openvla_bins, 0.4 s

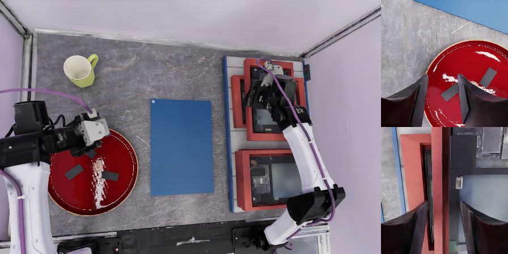R 238 -115 904, -17 -48 86, 98 1 20, 45. L -271 22 683, 54 -16 82, 35 93 -5, 40. Camera 900, 23 -13 -96

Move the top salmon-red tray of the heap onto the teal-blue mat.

126 130 137 127 128 127 138 128 128 128 128 128 128 123
